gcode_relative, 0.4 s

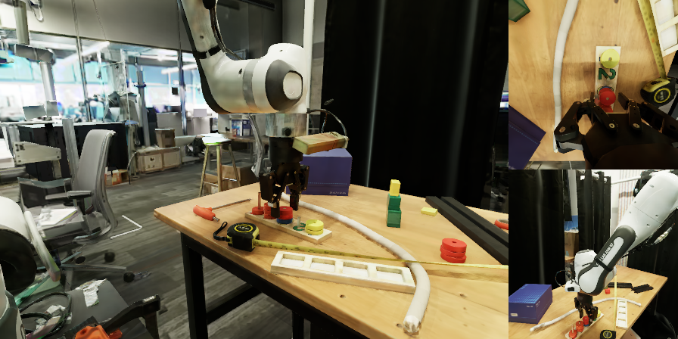R 530 154 38, 0 0 -100, -100 -8 0, 56. Camera 78 -301 271, 61 76 -21, 78 -63 -2

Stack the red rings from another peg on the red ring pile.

G91 G1 X0.8 Y-0.6 Z0.0 A0.0 B0.0 C0.2 S16.0
